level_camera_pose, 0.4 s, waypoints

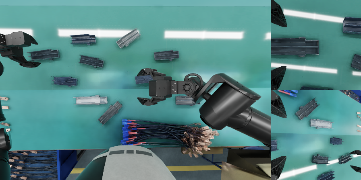R 18 573 -14, -67 74 -1, -2 0 100, 92. L -481 687 154, 15 99 2, 11 0 -99, 92. Camera 725, 2 100 -5, 100 -2 0
R504643247433574499498500600092 L380672288515599502511500401092

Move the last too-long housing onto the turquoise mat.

L380677289515599502511500401092
